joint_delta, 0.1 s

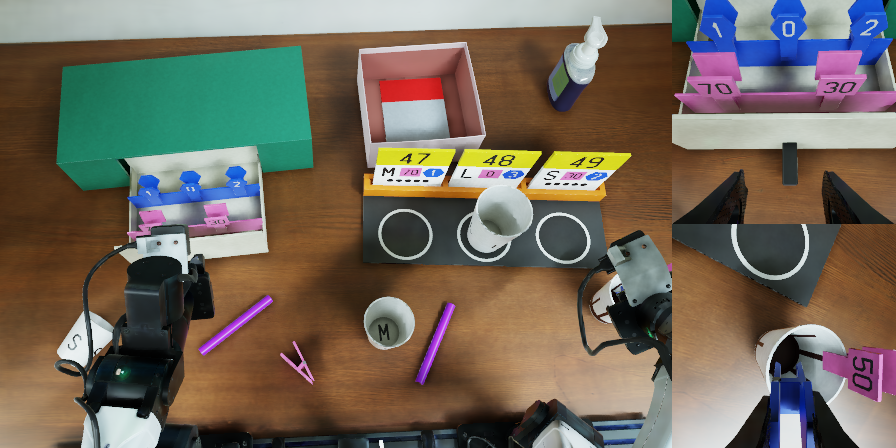R joints -42 53 47 -57 -8 -64, 184 -380 162, 44 -19 -88, 34 -87 36, 17. L joints -8 45 25 -23 -9 -6, 263 239 128, 74 6 -67, 8 -100 -1, 36. Camera 26 38 897, 35 -2 -93, -4 -100 1

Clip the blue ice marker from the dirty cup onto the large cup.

R502495479503508503494 L500500500500500500501
